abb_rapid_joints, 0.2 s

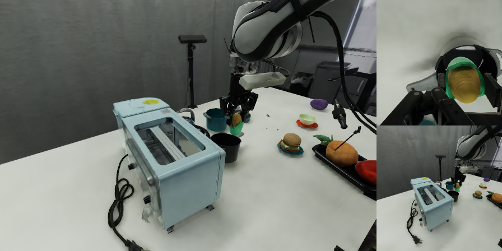R joints 22 30 -17 -101 13 129 14, 649 92 173, -3 3 -100, 24 97 2, 49. Camera 289 567 484, 70 -51 -50, -60 -80 -1
MoveAbsJ [22.3,29.6,-16.7,-101.0,12.7,128.8,13.7], vmax, fine, tool0;
g_MoveTo 48.8;

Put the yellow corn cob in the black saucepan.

MoveAbsJ [23.3,32.3,-17.1,-98.0,11.7,129.9,16.1], vmax, fine, tool0;
g_MoveTo 8.8;
